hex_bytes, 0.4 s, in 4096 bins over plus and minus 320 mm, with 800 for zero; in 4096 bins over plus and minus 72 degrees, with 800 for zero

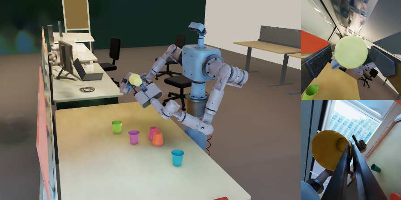R -114 516 1712, 28 -20 -94, -41 86 -30, 4. L -80 489 1670, -51 -38 77, 81 -50 30, 81. Camera 932, 0 34 94, 100 0 0

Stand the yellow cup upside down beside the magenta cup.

8028018008008008007AA800800800800800800757
